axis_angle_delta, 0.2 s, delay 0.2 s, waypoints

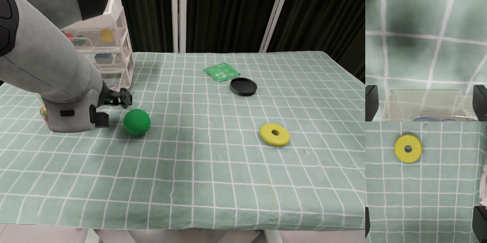R 324 -246 314, -2 2 -100, -100 0 2, 85. L 423 150 24, 57 7 -82, -12 99 0, 78. Camera 71 -57 343, 69 2 -73, 3 -100 1

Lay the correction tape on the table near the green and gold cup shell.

left position: -0.1 -0.2 0.2; rotation: -0.02 0.70 -0.71 0.5
